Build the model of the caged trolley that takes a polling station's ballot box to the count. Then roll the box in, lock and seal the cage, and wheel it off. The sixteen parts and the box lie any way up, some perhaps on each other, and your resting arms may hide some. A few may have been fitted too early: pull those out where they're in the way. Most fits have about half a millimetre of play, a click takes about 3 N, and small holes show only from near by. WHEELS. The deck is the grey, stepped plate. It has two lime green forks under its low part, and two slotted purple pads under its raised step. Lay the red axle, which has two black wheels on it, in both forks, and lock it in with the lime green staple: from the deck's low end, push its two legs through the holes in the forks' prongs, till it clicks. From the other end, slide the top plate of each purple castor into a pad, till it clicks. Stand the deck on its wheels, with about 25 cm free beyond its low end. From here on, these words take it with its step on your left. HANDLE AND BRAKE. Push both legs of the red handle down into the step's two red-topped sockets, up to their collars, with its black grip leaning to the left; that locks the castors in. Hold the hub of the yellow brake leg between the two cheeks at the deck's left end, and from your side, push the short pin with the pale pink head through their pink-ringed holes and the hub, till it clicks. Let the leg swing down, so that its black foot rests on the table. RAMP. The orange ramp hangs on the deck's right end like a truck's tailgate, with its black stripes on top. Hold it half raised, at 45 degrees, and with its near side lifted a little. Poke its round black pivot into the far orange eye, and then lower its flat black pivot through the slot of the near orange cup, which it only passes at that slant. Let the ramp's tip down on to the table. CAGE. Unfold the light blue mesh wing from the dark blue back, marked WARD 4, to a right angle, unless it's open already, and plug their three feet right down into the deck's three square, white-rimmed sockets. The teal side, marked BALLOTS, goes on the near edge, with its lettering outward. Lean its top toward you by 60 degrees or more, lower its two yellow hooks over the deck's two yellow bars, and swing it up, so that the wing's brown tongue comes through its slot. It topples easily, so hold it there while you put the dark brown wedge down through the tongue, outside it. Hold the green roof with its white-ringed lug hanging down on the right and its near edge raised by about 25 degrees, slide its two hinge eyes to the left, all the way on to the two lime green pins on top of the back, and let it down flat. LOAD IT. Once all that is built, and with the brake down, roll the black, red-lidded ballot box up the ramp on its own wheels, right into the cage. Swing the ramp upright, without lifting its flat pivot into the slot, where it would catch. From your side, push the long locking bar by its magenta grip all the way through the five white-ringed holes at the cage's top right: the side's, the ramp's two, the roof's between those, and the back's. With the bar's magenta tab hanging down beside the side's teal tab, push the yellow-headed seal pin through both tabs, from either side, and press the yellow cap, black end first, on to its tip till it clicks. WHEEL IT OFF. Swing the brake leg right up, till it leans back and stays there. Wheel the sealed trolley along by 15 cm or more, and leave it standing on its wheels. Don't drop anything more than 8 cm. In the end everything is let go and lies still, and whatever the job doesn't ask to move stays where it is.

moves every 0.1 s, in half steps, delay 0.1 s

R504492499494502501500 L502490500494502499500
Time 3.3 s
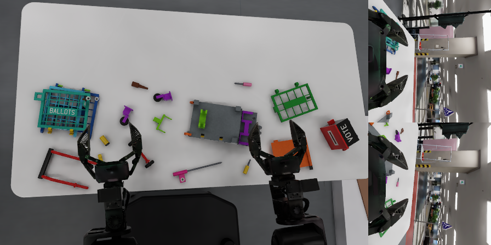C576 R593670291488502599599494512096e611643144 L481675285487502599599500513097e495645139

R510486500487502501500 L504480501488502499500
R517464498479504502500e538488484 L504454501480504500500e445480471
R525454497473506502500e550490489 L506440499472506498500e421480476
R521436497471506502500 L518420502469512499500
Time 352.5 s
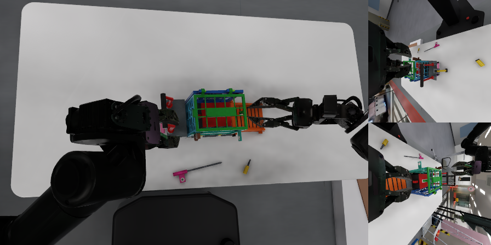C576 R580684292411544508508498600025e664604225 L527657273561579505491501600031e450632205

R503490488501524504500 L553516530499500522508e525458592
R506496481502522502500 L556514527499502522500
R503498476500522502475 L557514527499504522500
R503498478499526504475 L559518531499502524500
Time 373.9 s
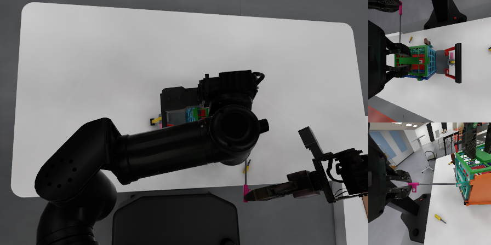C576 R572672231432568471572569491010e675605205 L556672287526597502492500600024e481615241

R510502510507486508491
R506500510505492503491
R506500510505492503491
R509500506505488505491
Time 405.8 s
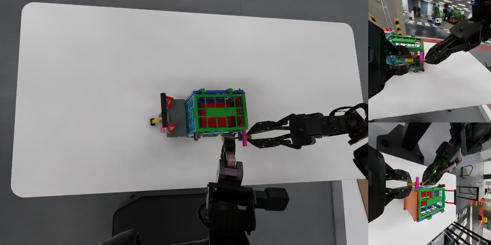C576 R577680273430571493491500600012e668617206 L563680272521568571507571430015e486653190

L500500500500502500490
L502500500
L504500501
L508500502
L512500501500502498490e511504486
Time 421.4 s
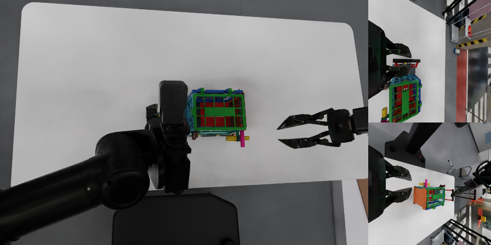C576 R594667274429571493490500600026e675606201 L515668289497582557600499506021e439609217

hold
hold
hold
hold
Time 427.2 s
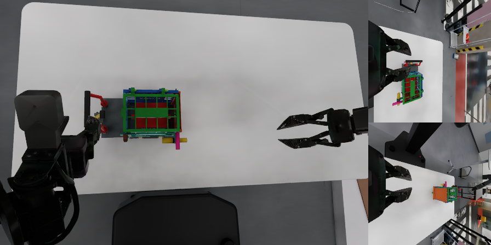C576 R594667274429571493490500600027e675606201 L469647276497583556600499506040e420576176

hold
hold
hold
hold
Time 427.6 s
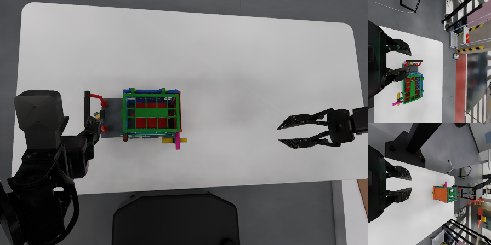C576 R594667274429571493490500600027e675606201 L469647276497583556600499506040e420576176

hold
hold
hold
hold
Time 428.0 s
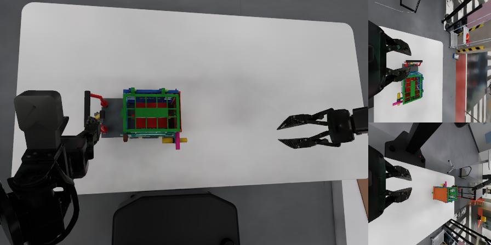C576 R594667274429571493490500600027e675606201 L469647276497583556600499506040e420576176

hold
hold
hold
hold
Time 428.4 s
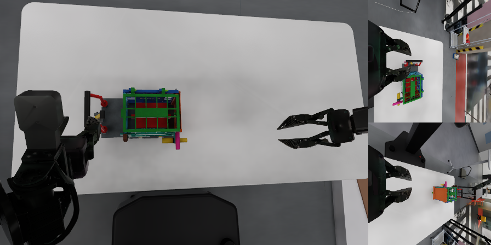C576 R594667274429571493490500600027e675606201 L469647276497583556600499506040e420576176

done
